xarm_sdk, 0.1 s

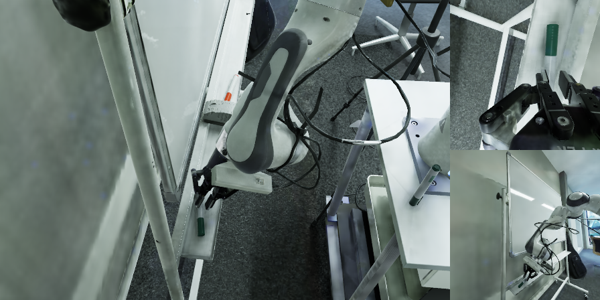R 611 177 41, 39 29 -87, 88 17 45, 23. Camera 513 692 846, 6 -65 -76, -100 -9 0
arm.set_servo_cartesian([610.7, 177.0, 41.4, 152.8, -10.7, 106.4])
arm.set_gripper_position(225)

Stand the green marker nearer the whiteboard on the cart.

arm.set_servo_cartesian([615.4, 177.5, 33.4, 152.6, -10.5, 106.9])
arm.set_gripper_position(226)
